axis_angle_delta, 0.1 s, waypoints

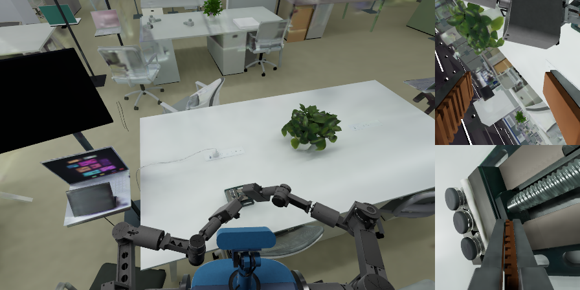R 519 -84 66, 32 59 -74, -18 -73 -66, 0. L 385 -27 272, 72 -60 -35, 6 55 -83, 43. Camera -41 78 1137, 67 -2 -75, -3 -100 0

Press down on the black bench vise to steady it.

right position: -0.5 -1.5 -0.3; rotation: 0.56 0.53 -0.63 9.7
left position: 0.0 -0.1 0.0; rotation: 0.07 -0.20 -0.98 0.5; gripper: 4.2
